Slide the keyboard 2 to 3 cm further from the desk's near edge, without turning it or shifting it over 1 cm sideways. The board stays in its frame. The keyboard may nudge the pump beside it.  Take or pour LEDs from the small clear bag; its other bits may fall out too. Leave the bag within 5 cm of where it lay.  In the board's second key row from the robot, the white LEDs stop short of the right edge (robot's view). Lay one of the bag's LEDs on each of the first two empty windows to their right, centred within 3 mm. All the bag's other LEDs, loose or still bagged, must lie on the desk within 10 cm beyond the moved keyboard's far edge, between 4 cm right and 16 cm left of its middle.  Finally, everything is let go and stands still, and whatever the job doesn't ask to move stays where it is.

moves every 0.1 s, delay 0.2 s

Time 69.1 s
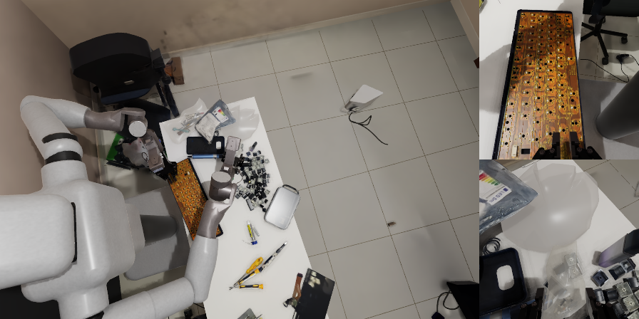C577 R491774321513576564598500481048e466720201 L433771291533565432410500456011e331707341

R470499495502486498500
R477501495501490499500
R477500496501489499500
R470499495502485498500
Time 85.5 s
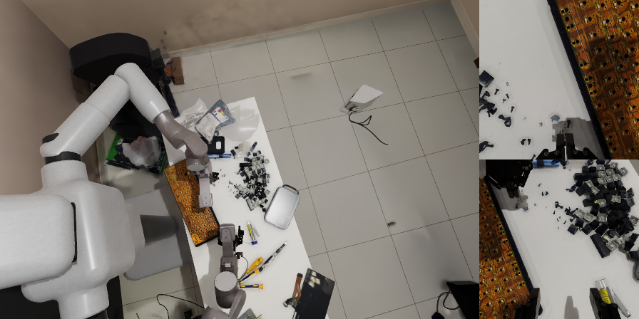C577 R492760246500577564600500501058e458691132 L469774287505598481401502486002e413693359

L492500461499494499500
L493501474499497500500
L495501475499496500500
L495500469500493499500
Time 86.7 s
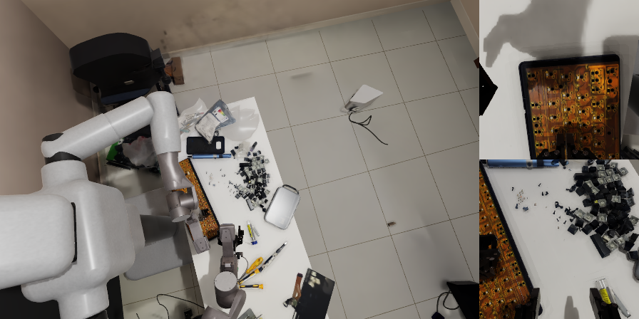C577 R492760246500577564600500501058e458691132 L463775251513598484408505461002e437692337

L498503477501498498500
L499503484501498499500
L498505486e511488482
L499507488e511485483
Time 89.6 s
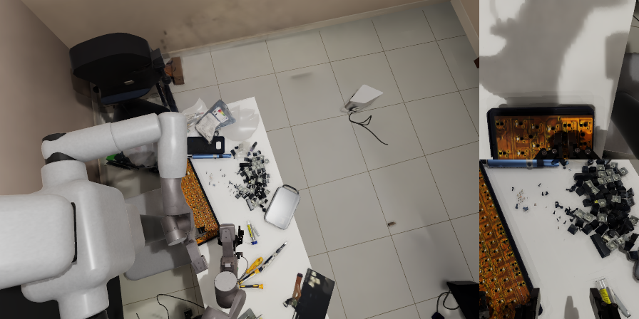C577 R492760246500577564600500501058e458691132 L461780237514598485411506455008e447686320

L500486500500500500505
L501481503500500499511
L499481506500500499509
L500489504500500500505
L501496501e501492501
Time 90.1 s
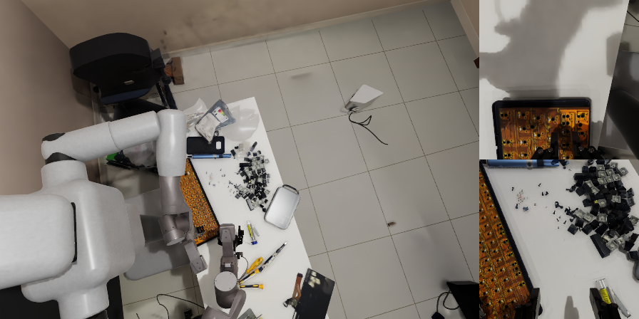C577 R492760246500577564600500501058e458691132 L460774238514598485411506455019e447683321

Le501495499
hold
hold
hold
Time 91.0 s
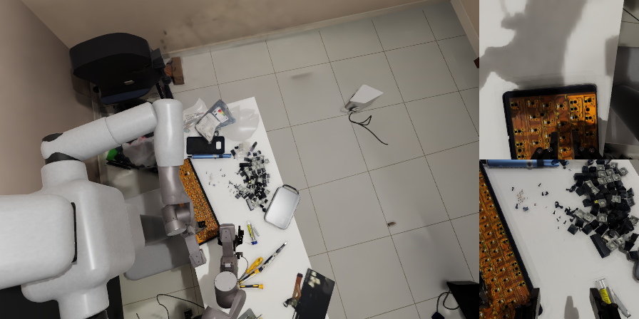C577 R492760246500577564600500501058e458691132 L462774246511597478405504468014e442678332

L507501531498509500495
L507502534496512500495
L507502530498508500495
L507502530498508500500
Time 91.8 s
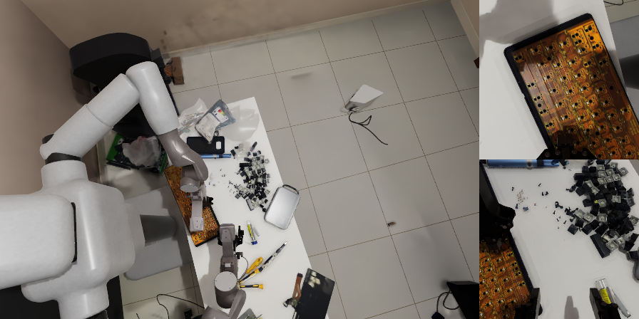C577 R492760246500577564600500501058e458691132 L466775269500594466400500499000e430665348

L507503529497507500500
L507503528497508500500
L508502532496512501500
L509503530498508500500e488512512
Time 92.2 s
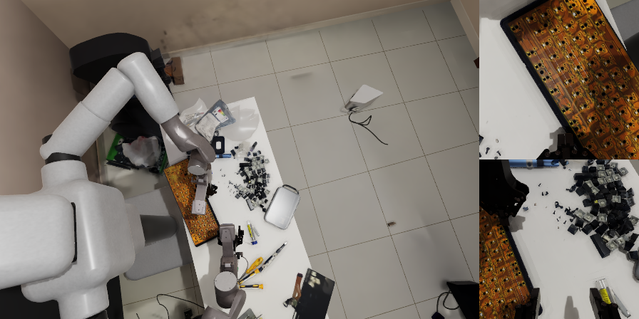C577 R492760246500577564600500501058e458691132 L467776278495592461401500513000e426666352

L509506528499505500500e488517512
L506509526497505501500
L508513527
L506516524
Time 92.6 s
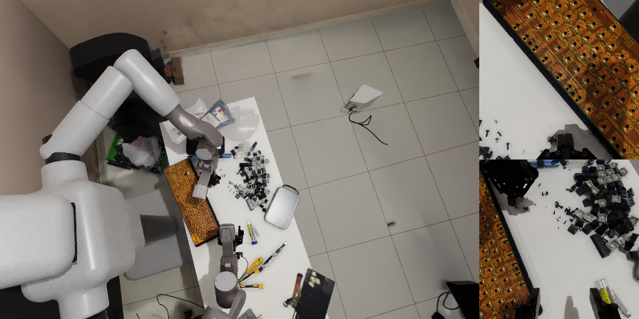C577 R492760246500577564600500501058e458691132 L471778291490591459403500524000e422670356

L502513515e494515505
L501510509e494514505
L501507502
L501506501
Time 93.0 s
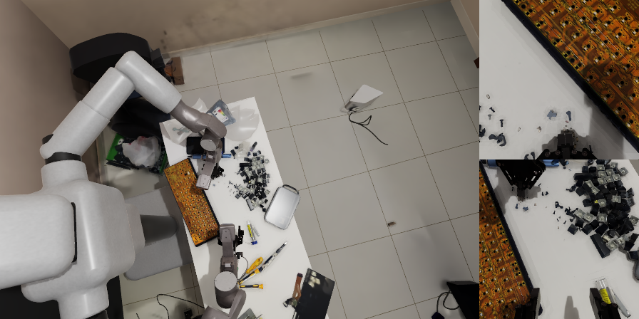C577 R492760246500577564600500501058e458691132 L472783296489591459403500524000e421673357

L501503501
hold
L501502503
L502502506
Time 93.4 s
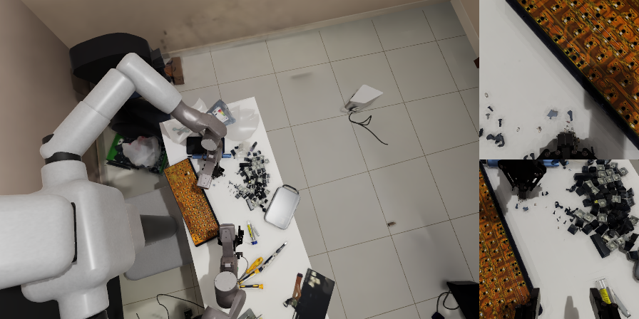C577 R492760246500577564600500501058e458691132 L472784297489591459403500524000e421675357

L502501510
L503502513
L503502514
L503502514e494505504
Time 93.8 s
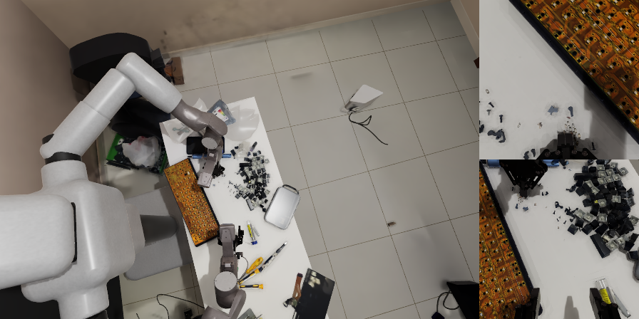C577 R492760246500577564600500501058e458691132 L473784299490590459403500524000e420675357

L501502512e494505504
L501501509
L501497506
L500493503
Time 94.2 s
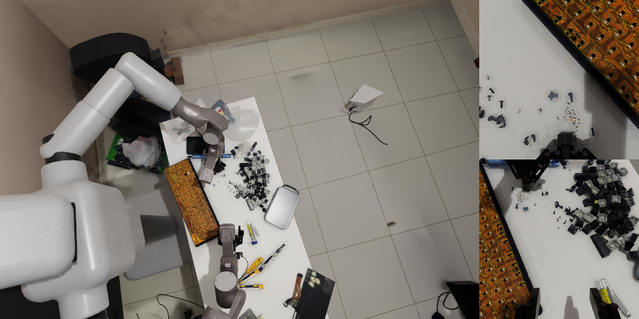C577 R492760246500577564600500501058e458691132 L473784302490590459403500524000e419676358

L499492503506495498511
L498494503512490497511
L495497502515490497508
L495499501515490498500
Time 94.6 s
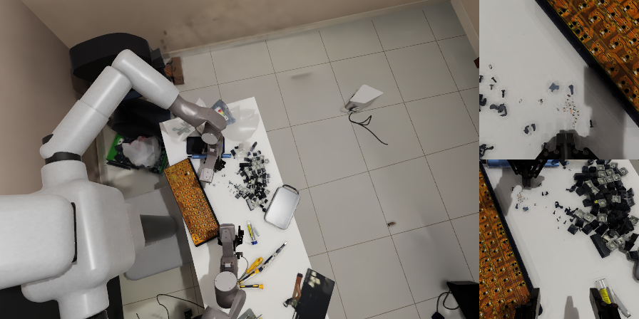C577 R492760246500577564600500501058e458691132 L473782305494594467401500515010e418673359

L496499499508495499500
L498498497
hold
hold
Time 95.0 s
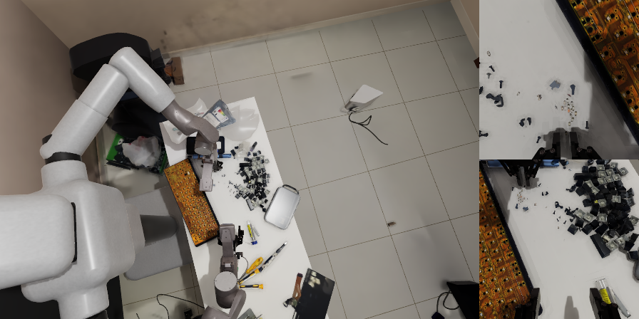C577 R492760246500577564600500501058e458691132 L472782305498598479400500507011e418671359

hold
L499502498
L498504496
L497506494
L497506496
L498506498
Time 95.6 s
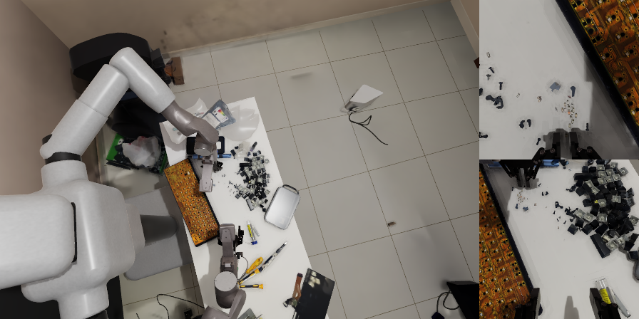C577 R492760246500577564600500501058e458691132 L472783304499598480400500507011e418671359

L499504499500500500495
L500503499500500500495
L500503500
L500503500
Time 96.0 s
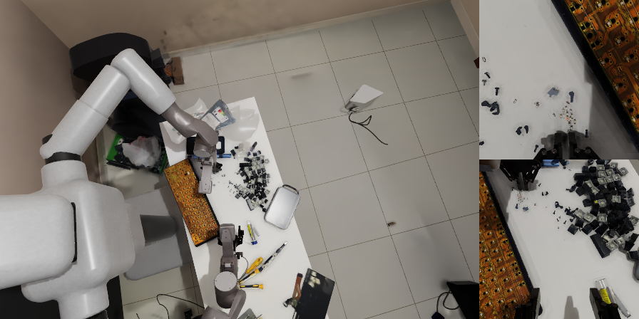C577 R492760246500577564600500501058e458691132 L471784303499598479400500507002e418672359

L500502500
L500502501
L500502501
L500502501
L500502501
L500502501
L500502501
L500502501
L500492501
L500481501
L501484500
L502493499
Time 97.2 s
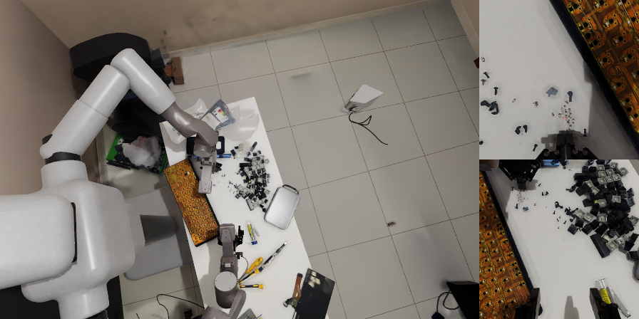C577 R492760246500577564600500501058e458691132 L471781304498598480400499507002e418671359

hold
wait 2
L500494496
L499489492
L497487480500497499500
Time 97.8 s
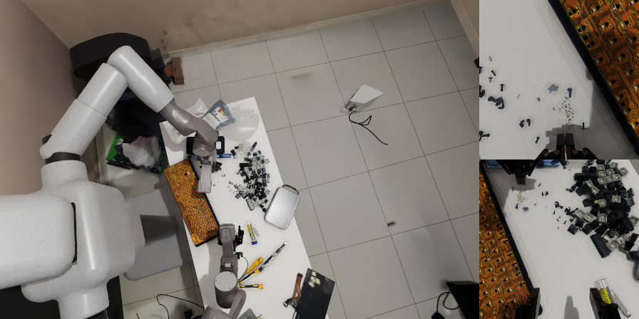C577 R492760246500577564600500501058e458691132 L471778303499598480400500506002e417669359

L495487470500494499500
L495490474499497499500
L494496474499496499500
L493500468500492499500
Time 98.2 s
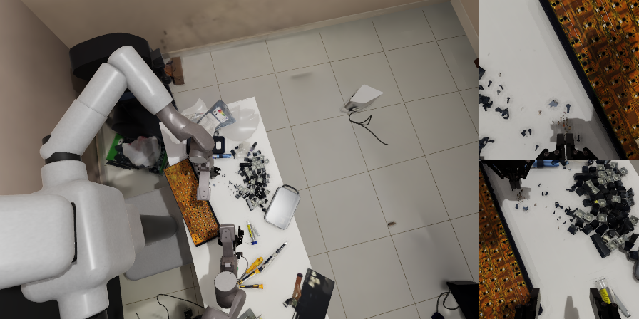C577 R492760246500577564600500501058e458691132 L470774294501598480400501500002e419669358

L490500461500492500500
L493500473500495500500
L494500473500495499500
L494501468500492499500
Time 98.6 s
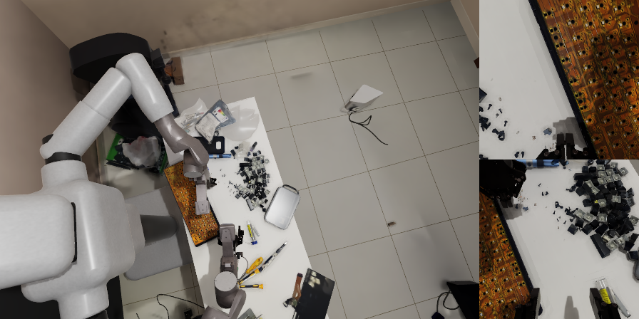C577 R492760246500577564600500501058e458691132 L467774282505598481401502487002e423675355

L490501460499492499500
L493501472499495500500
L492501470499495500500
L494501467500491499500
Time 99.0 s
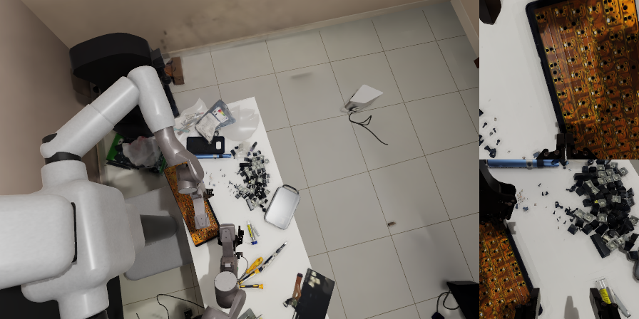C577 R492760246500577564600500501058e458691132 L465774271507598482403503478002e427683351

L489501459498492500500e521512475
L495500473500495499500
L497502476501495498500
L495504472500494499500e514511476
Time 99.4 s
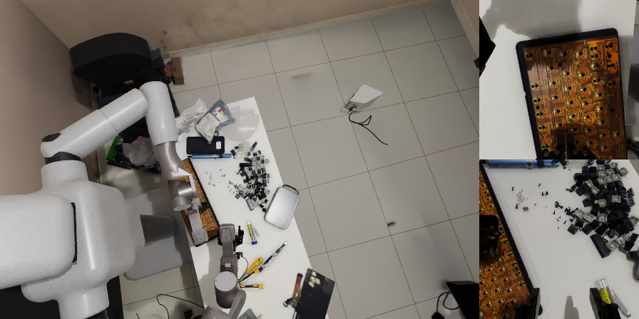C577 R492760246500577564600500501058e458691132 L462774259511598483406504466002e433690343

L493504470499495499500e516504475
L497504479500496499500
L498505485
L498506488e513488484
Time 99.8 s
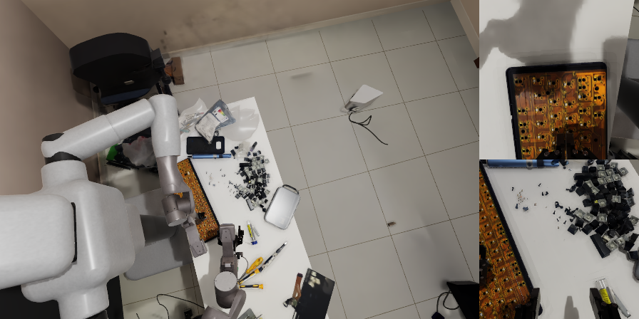C577 R492760246500577564600500501058e458691132 L460775248513598484409505458002e438692335

L497507489e513483484
L501505494502500499500
L500505494
L500504494e508488489
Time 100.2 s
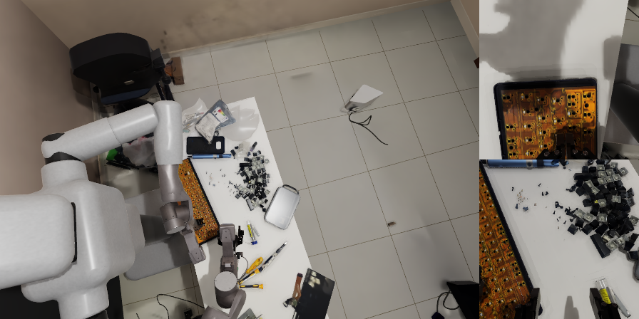C577 R492760246500577564600500501058e458691132 L459778244513598484409505458002e443689329

L499503496e507484491
L502503499
L501506498
L500505497
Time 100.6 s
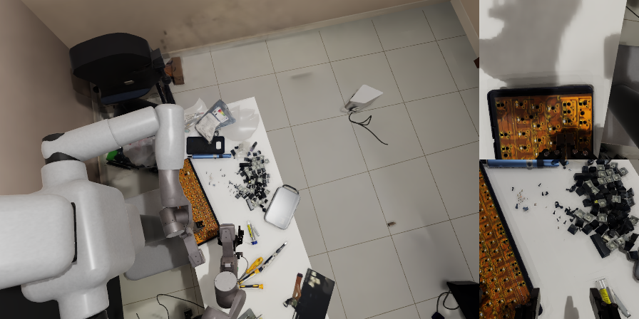C577 R492760246500577564600500501058e458691132 L459779242513598485410506458002e445686326

L500503498e503494495
Le503493497
L502501501
hold
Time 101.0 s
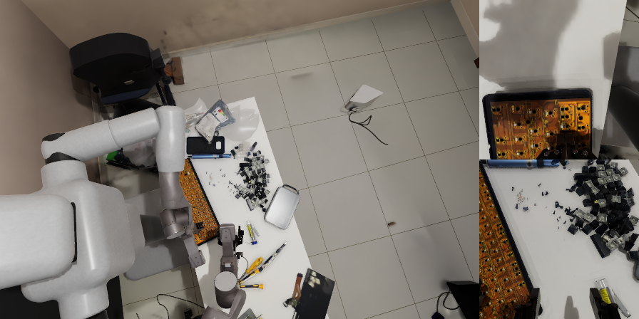C577 R492760246500577564600500501058e458691132 L459780241513598484409506458002e446685324

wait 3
L500500500500499500507
L500500500500499500507
L500500500500500500505
hold
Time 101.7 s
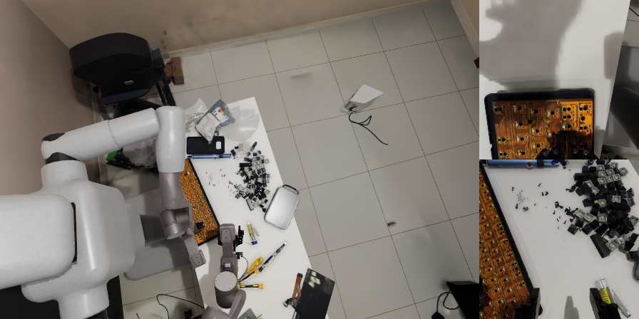C577 R492760246500577564600500501058e458691132 L459780241513598485410506457006e446684324

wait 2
L500493500500500500506
L500486500500500500506
L499477503499500499522
L498473507499500499519
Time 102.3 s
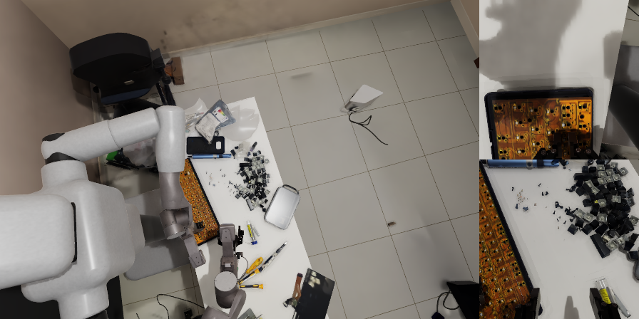C577 R492760246500577564600500501058e458691132 L459778241513598485410505457012e446682325

L496473511500500500511e497472511
L495473513e495469512
L498484509
L500494503
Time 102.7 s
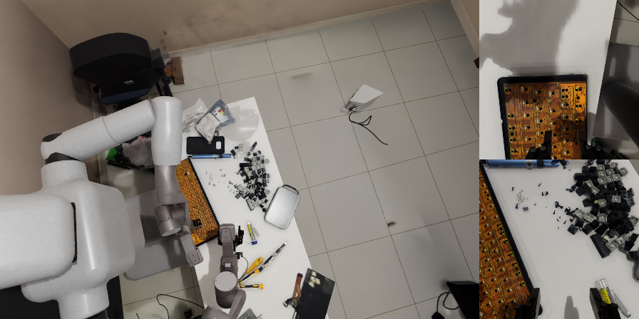C577 R492760246500577564600500501058e458691132 L457768245513598485410505457030e445676328

hold
hold
hold
hold
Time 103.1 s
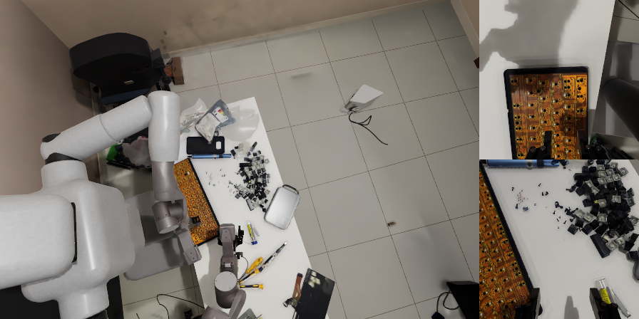C577 R492760246500577564600500501058e458691132 L457766246513598485410506457030e444672330

hold
hold
hold
hold
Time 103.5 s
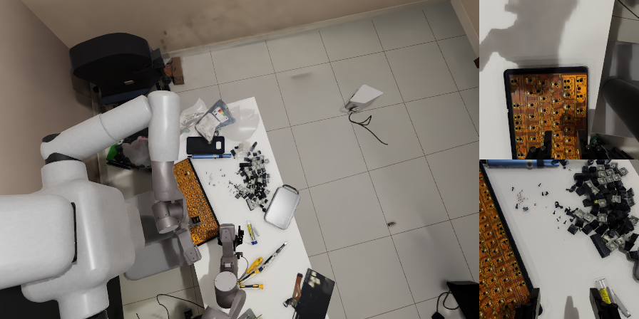C577 R492760246500577564600500501058e458691132 L457766246513598485410506457030e444672330

hold
hold
hold
hold
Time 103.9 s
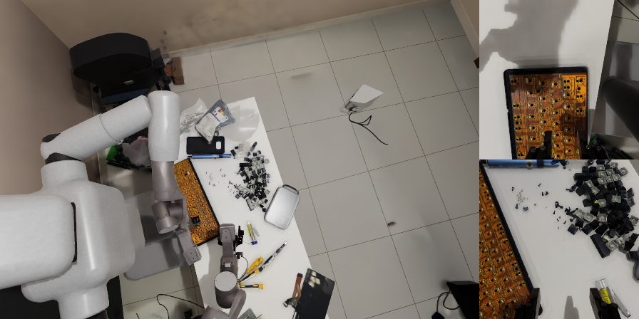C577 R492760246500577564600500501058e458691132 L457766246513598485410506457030e444672330

hold
hold
hold
hold
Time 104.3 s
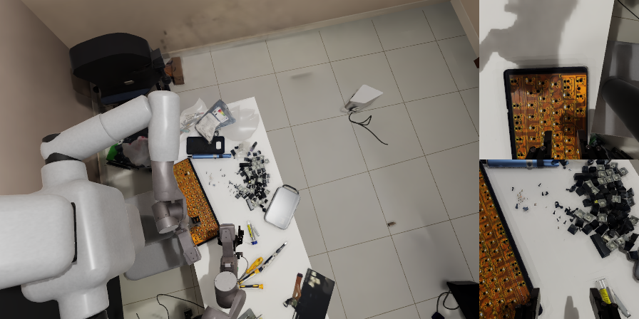C577 R492760246500577564600500501058e458691132 L457766246513598485410506457030e444672330

done
